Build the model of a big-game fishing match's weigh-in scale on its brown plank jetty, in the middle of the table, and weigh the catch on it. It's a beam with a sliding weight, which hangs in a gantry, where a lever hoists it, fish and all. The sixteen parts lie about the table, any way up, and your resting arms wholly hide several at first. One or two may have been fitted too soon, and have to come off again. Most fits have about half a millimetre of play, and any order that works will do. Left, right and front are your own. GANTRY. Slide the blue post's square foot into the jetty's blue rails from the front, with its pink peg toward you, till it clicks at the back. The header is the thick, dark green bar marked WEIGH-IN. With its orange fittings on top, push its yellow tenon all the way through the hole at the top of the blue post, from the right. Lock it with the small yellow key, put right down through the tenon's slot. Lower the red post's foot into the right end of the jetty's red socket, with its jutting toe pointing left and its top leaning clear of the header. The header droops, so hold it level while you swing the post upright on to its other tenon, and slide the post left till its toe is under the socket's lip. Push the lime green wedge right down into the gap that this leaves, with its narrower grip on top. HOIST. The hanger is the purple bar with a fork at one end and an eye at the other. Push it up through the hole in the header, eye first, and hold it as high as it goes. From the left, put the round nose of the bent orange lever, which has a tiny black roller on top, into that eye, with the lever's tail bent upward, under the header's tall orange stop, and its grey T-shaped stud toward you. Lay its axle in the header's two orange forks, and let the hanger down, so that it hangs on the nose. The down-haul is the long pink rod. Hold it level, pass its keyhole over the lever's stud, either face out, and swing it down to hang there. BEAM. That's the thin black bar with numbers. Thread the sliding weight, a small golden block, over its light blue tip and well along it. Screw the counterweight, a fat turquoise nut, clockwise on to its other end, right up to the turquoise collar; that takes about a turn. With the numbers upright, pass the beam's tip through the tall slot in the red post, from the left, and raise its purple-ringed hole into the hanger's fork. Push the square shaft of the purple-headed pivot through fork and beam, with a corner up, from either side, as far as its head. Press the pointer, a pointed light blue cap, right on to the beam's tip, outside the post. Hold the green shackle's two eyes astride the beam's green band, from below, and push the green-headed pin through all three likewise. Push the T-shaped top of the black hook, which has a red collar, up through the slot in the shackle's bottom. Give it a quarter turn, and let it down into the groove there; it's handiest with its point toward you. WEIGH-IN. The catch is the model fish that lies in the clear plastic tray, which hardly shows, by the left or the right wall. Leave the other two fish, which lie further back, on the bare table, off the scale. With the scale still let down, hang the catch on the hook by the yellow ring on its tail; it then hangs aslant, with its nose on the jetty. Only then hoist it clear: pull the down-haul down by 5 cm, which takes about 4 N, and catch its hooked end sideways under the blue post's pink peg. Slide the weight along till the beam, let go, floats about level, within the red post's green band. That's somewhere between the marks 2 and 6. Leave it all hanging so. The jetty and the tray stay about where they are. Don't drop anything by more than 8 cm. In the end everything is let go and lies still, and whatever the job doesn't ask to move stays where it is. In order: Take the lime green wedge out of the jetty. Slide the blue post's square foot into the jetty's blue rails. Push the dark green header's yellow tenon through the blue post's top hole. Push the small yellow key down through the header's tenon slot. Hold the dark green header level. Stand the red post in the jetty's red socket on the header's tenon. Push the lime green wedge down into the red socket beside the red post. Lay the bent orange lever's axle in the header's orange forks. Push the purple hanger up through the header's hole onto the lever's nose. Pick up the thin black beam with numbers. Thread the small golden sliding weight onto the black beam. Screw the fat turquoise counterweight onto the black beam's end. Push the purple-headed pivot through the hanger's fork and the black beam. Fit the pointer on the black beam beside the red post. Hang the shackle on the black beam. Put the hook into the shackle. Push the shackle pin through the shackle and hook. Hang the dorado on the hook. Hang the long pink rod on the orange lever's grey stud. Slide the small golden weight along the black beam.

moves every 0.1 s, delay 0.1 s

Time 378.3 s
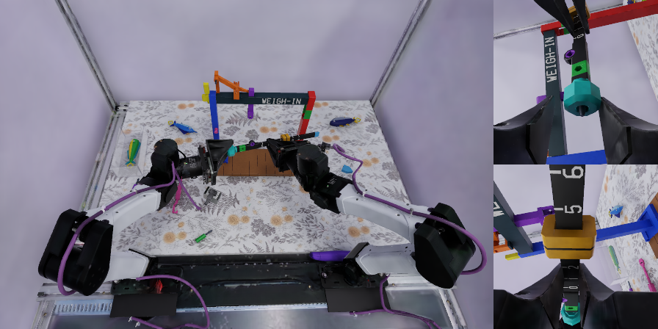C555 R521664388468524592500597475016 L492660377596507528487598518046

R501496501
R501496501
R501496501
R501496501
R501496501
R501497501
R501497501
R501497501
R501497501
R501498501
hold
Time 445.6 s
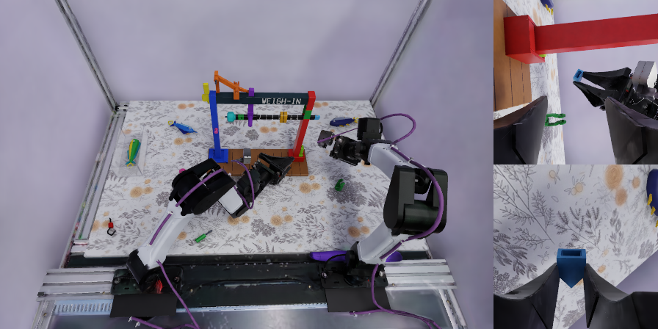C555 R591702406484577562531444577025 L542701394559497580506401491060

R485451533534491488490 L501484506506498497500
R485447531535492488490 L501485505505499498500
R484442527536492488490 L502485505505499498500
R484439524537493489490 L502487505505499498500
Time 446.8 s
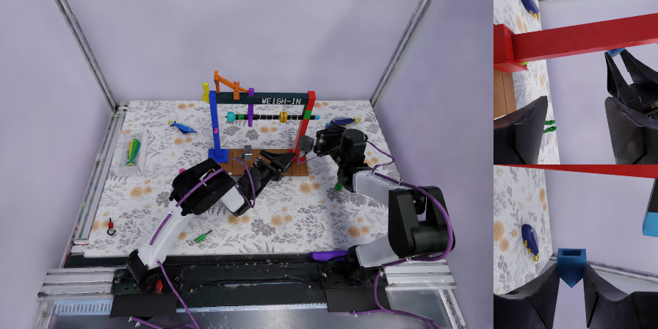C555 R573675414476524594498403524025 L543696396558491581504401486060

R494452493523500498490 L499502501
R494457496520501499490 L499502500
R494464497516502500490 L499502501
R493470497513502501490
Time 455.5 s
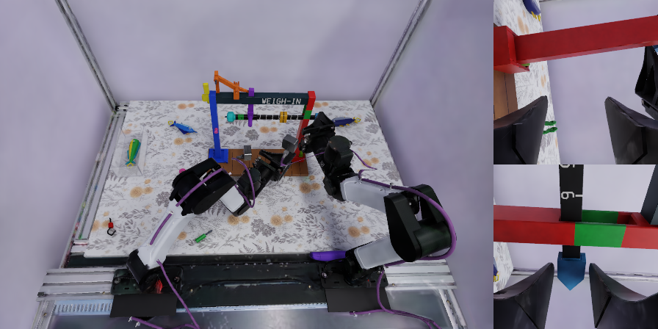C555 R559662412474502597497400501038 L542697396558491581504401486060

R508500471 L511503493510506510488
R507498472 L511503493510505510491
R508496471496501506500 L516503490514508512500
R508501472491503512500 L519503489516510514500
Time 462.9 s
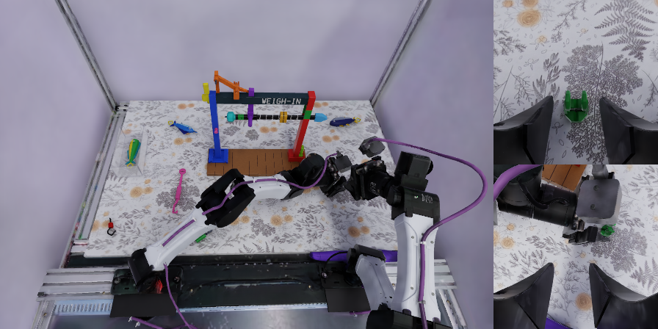C555 R579672359466559573591500541038 L590713382593526525526501403048

L500500500500500500460
L500500500500500500460
L500500499500500500464
L500500500500500499477
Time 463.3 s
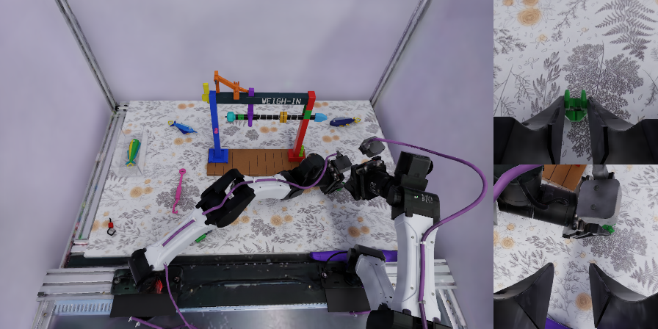C555 R579672359466559573591500541038 L590713382593526525526501403024

L500500499500500499477
L500499500500500499477
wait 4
R494504504499502507491 L496485500
R488509509497505515491 L492471500499500499490
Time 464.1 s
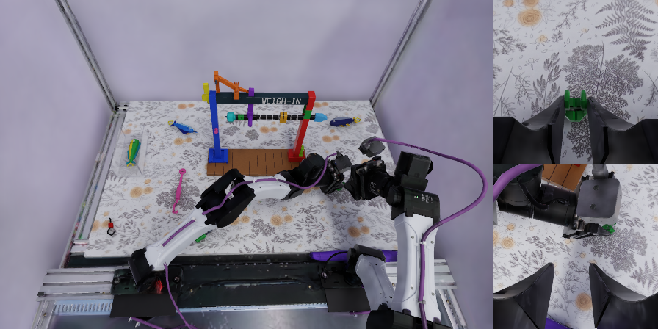C555 R579672359466559573591501541036 L590713382593525525526501403024

R488509508497505514493 L492472500
R484514507495504517500 L480468501499500497490
R483515506494503517500 L468464504499500493490
R481516507494504519500 L457460508499500491490
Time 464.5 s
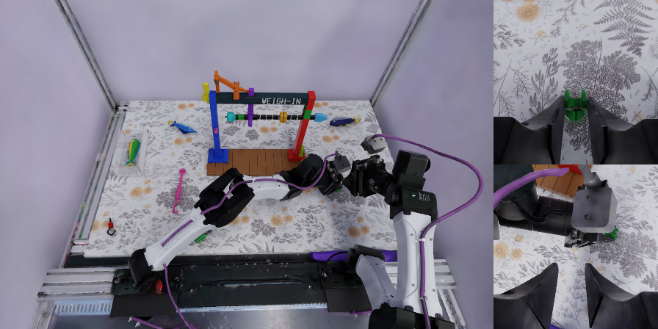C555 R577673362464556575593512535029 L586713380593527525526499404024

R483515505495503516500 L465458512500500490490
R483515505495503517500 L466455515501500487490
R483513505496503517500 L466452511502501486490
R481515506495504519500 L461452505501503485490
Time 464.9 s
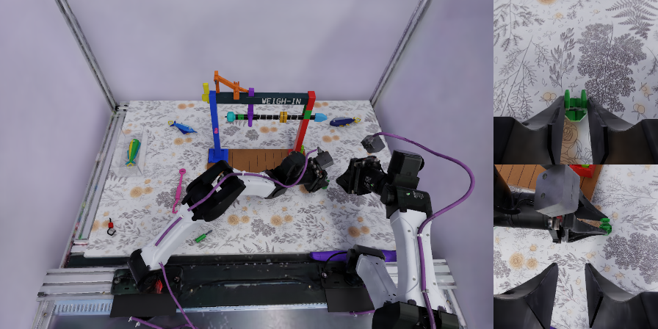C555 R573676364461554575592525530029 L573712383593524528530494405024

R482513504496502516500 L471450505502503486490
R482513505496503517500 L470447508503503485490
R483512506496503517500 L467448508503503485490
R481514506495504519500 L459453505502503486490
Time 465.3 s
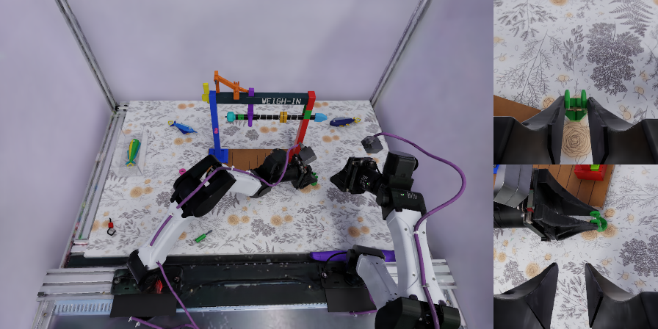C555 R570678366457550575589539525029 L562707384595517528529490405024

R484512504495502516500 L467457505503502488490
R484511504496503516500 L467456506503502487490
R484511505496503517500 L466456504503503487490
R481514505496503518500 L459459503502503487490
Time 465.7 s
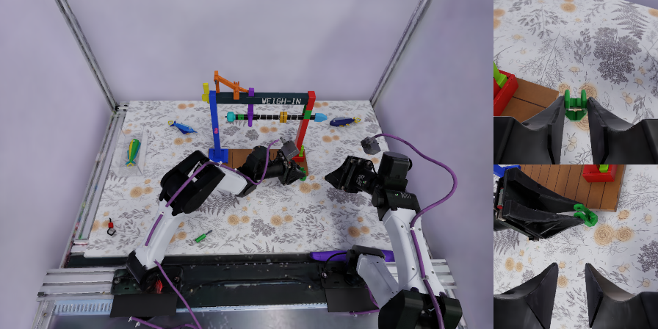C555 R567681369454547575584551519029 L551702386595509529530487405024

R484513504496502515500 L465461504503503488490
R482512506496503517500 L465460505503502488490
R481512508496505520500 L464460502503503488490
R482513506496504519500 L468464499503504490490
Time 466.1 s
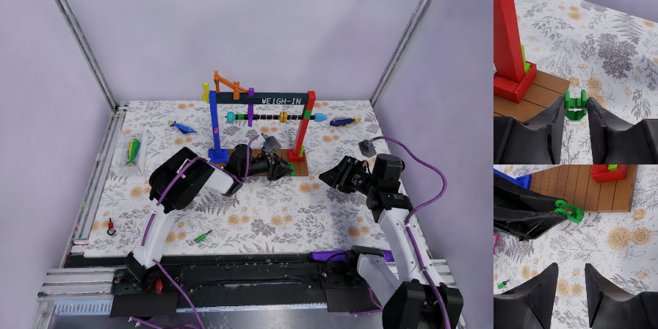C555 R563684371450544575576564513029 L540698388595502530530483406024

R481513507495506521500 L478467500503503491490
R480511511496507523500 L489470499504503493490
R477513513495508526500 L496476495503504496490
R478515514494510528500 L497481494503503497490
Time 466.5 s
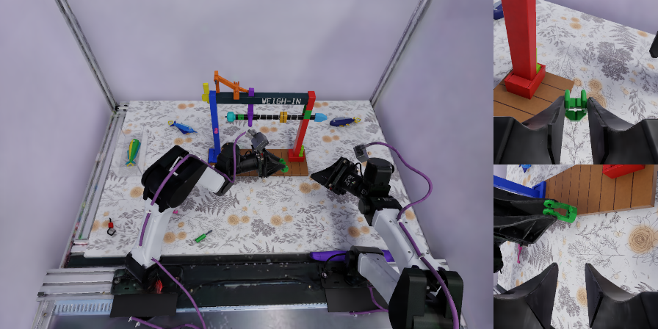C555 R557689373445539574562578505029 L535695389596497529528482406024

R480510516496511527500 L497482495503502498490
R482504516499511525500 L497482497503502498490
R486499515501510521500 L497483498503502498490
R490495514503508515500 L498489499
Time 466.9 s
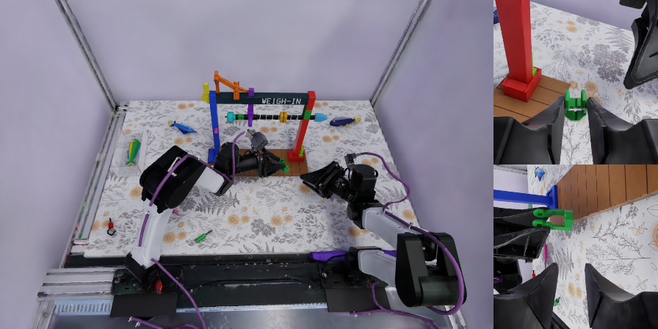C555 R550696377443533575542590492029 L535691388596494527526483405024

R493493513504506510500 L498497501
R494494510504504506500 L498504502
R495498508502503504500 L499505502
R495500506502502502500 L499505501
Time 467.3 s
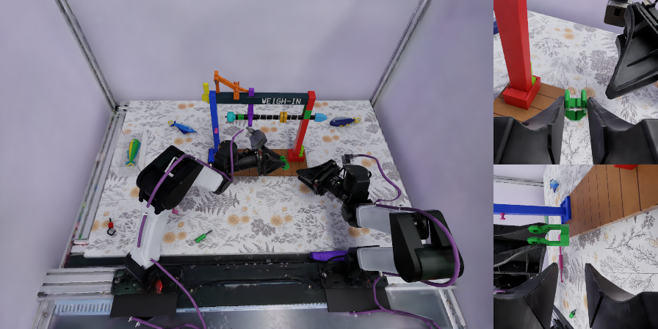C555 R548695381444528578535593492029 L534689388596493526525484404024

R495501507502502502500 L500505500
R495500507502502502500 L500505500
R496497506502502501500 L500504500
R498494505503502501500 L500504500
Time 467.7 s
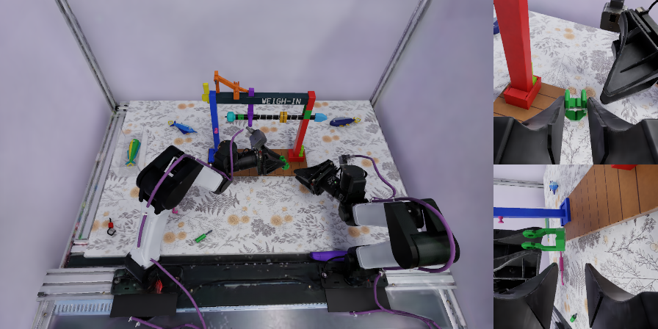C555 R546697382444529578533594490029 L534689388596493526525484404024

R499493503503501501500 L500504500
R499493503503501501500 L500504500
R499495502 L500504501
R499496502 L500503501
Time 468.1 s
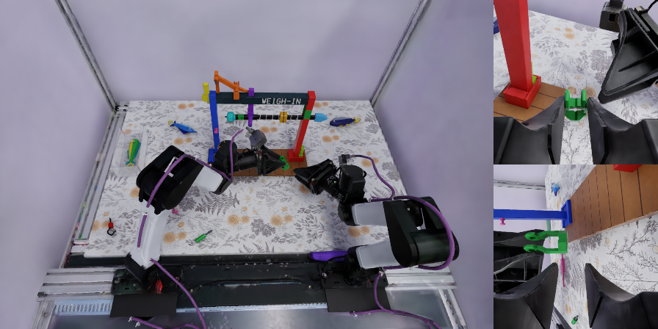C555 R546696382445527579533594491029 L534689388596493526525484404024

R499496501 L500503501
R499498501 L500503501
L500503501
L500503501
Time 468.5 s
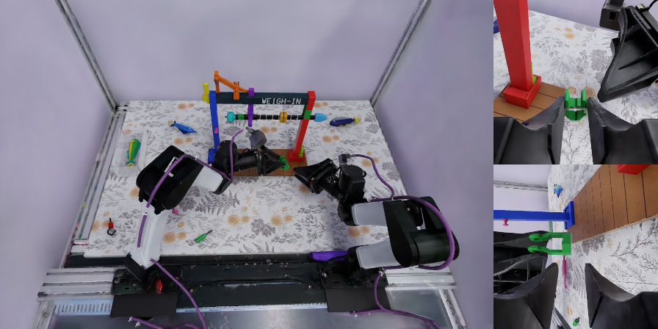C555 R546695383445526579532594492029 L534689388596493526525484404024

L500503501
L500503500
L500503500
L500503500
L500503500
L500503500
L500502500
hold
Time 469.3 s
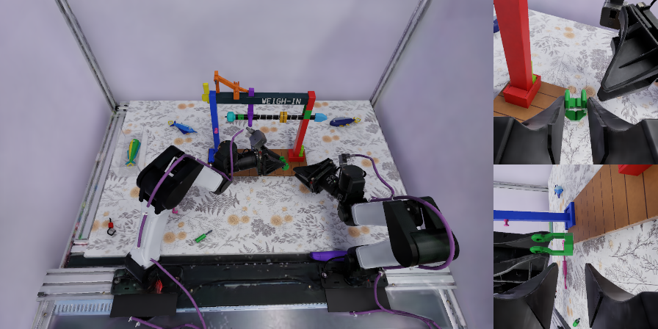C555 R546695383445526579532594492029 L534690388596493526525484405024

hold
hold
R497501505
R493502511501500499500
R491503515
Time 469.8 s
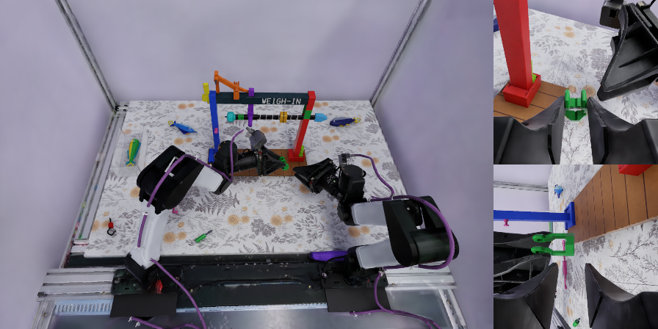C555 R545696384445526579533594492029 L534690388596494526525484405024

R492501515
R494499514503502499500
R497497510503502500500
R498498508
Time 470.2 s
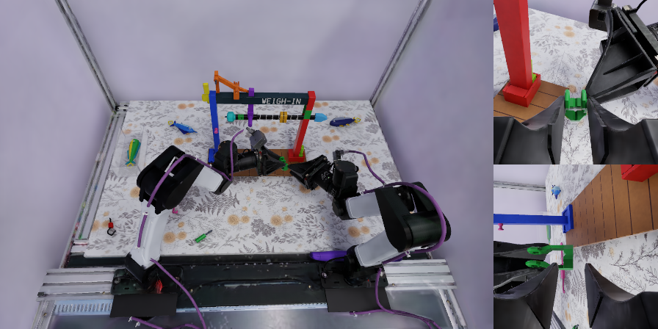C555 R542697388444526579534594492029 L534690388596494526525484405024

R499498508
R497499509
R496499509
R496499508
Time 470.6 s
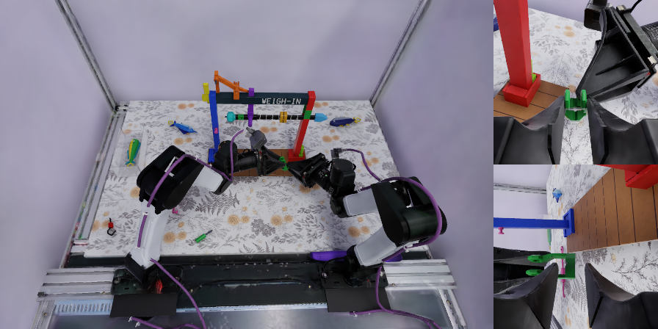C555 R541697390445526579534594493029 L534690388596494526525484405024

R499499505
R500499503
R501499502
hold
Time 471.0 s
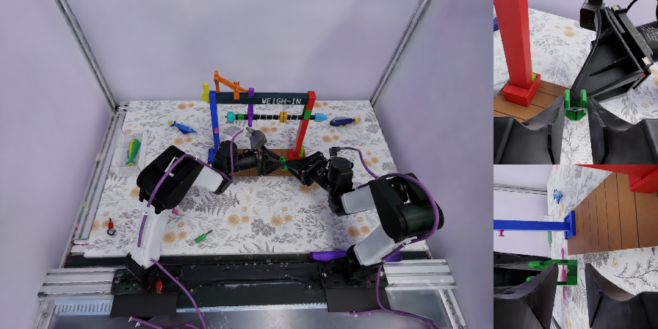C555 R540697391445525580534594493029 L534690388596494526525484405024

R501499501501501500471
R501499501501501500471
R501500500501501500483
R500499500501501500492
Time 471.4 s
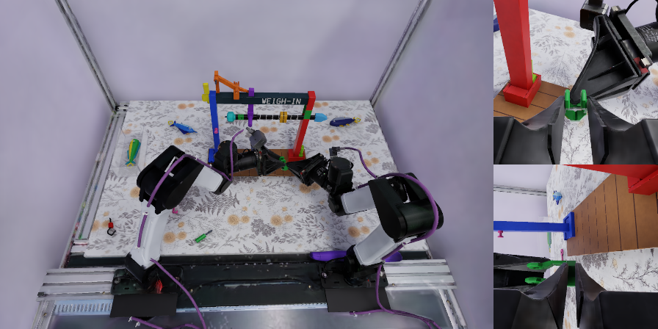C555 R540697391446525580534594493009 L534690388596494527525484405024

R500499500501501500492
R500499500500501500492
hold
hold
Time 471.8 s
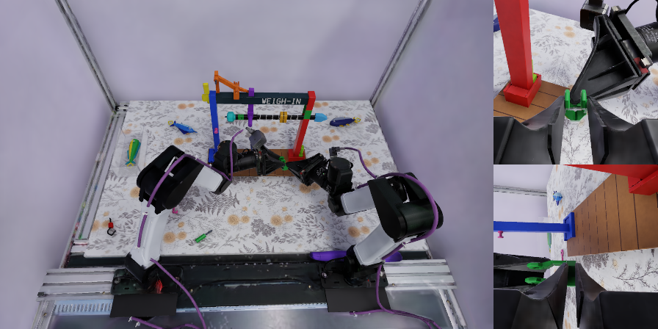C555 R540697391446525580534594493009 L534690388596494527525484405024

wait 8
L501500499500500500514
L501500499500500500514
L501500499500500500513
hold
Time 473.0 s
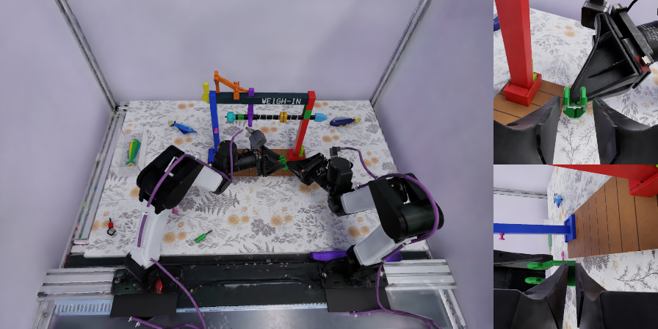C555 R540696392447524581533594493010 L534690388596494527525484405036

R499504498
R499504498
R499504498
R499504498
R500504498
R500504498
R500504498
R500504499
R500504499
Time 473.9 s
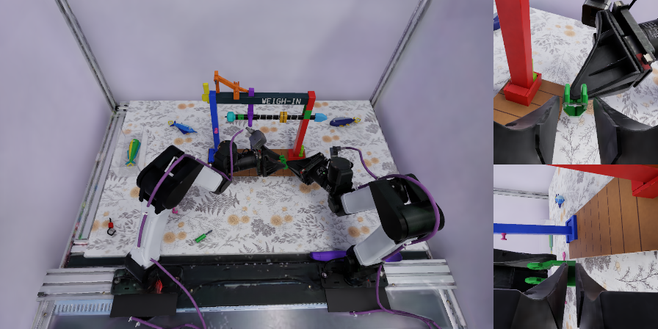C555 R540696392447524581533594494010 L534690388596494527525484405036

R500503499
hold
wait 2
L485500497
L471501493
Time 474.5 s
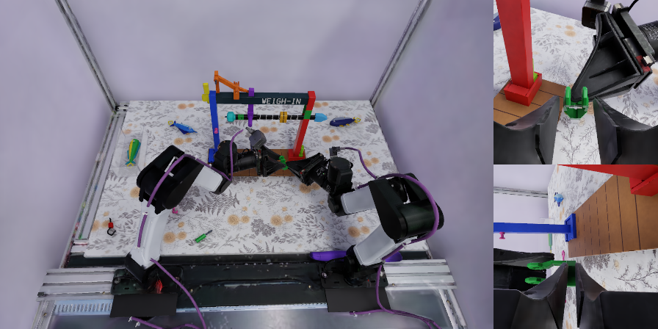C555 R540697391446525581533594493010 L533690388596494527526484405036

L470500492
L463490493500497500507
L462481492500495500507
L458482486498493502505
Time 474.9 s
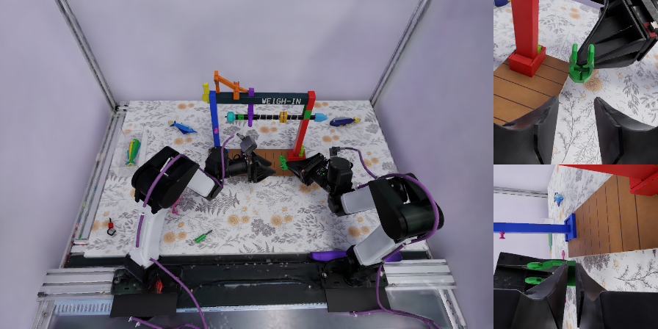C555 R540697391446525581533594493010 L523696385595500531531479407042

L469484492499494501500
L468493494495492504500
L465502494492490506500
L457508490489488508500
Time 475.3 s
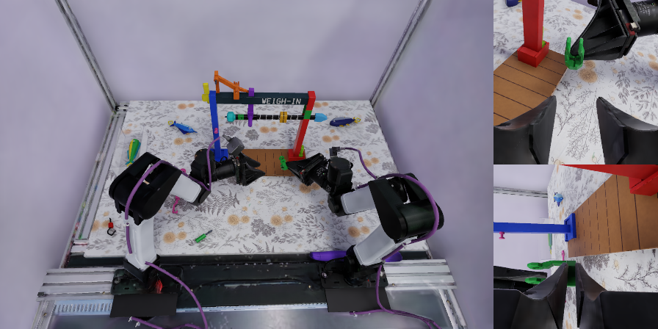C555 R540697391446525581533594493010 L513692380593502537537477410042

L454506491489486508500
L453506491489485509500
L454510491488486509500
L453513489487486510500
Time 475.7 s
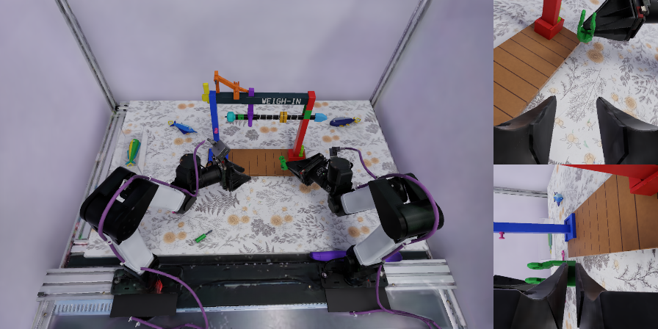C555 R540697391446525581533594493010 L500691375587511549550472418042

L452516488486486511500
L453518487486486511500
L453519485485486511500
L452521484484486511500
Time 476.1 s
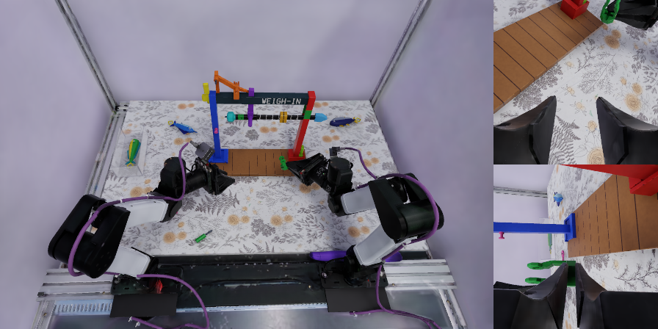C555 R540697391446525581534594493010 L487691372577521560563469429042

L452523482484487511500
L451524481483487512500
L451525479482487512500
L453525478482488511500
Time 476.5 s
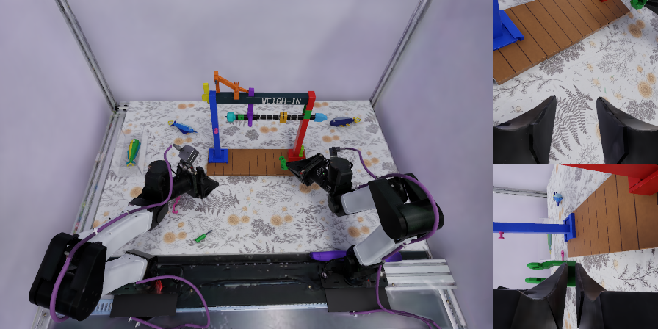C555 R540697391446525580534594493010 L473692368566533568575467443042

L453525477482488511500
L453523476482488511500
L455521476482489510500
L455517476483489510500
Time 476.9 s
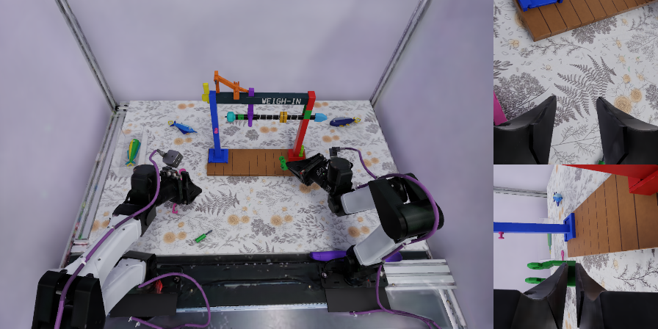C555 R540697391446525580534594493010 L459697363552547571585467460042

L455512477484489509500
L457508479486490509500
L457506478486490509500
L458507477486490508500
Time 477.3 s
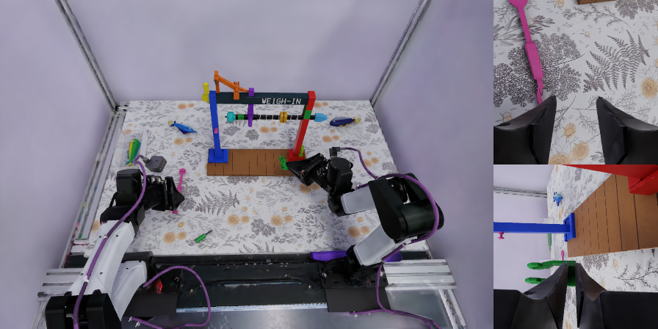C555 R540697391446525580534594493010 L445700358537560571593470477042

L459506477486491508500
L459505477486491508500
L459504478487491508500
L460504479487492507500
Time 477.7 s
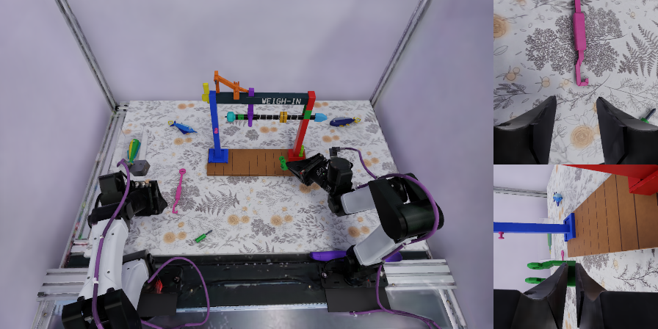C555 R540697391446525580534594493010 L432701352521570568597476494042

L459505478487491507500
L460505477486491507500
L461504479487492507500
L460503479487492507500
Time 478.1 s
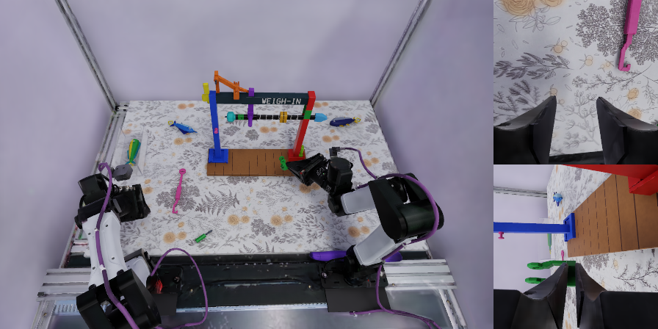C555 R540697391446525580534594493010 L419704346508579560598482511042

L459502480488491507500
L459502480488491507500
L461501481488491507500
L465501483489492506500
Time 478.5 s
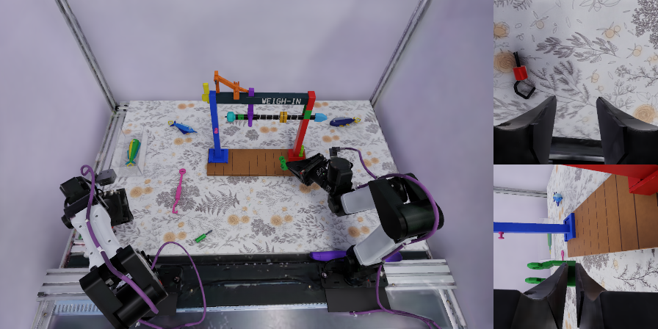C555 R540697391446525580534594493010 L406706341495586551597491525042

L469500486490493505500
L474499488492495504500
L479498491494496504500
L485500497497498503500
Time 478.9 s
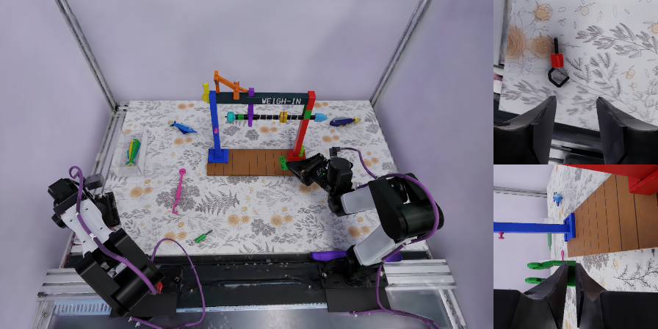C555 R540697391446525580534594493010 L398707337487590542595498532042

L489502501
L491504504
L493506504499500500500
L494507503
